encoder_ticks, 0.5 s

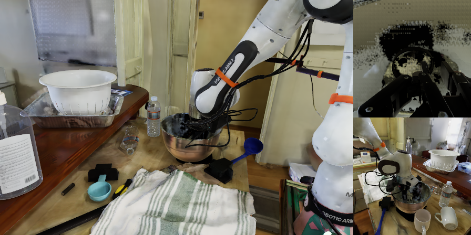R joints -38 8 17 -143 -5 152 -1, 443 -160 35, -1 0 -100, 28 96 0, 20. Camera 218 630 539, 34 -85 -39, -92 -39 5
1621,2139,2242,417,1996,3779,2042,20

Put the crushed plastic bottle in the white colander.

1619,2054,2253,422,2050,3699,2014,46
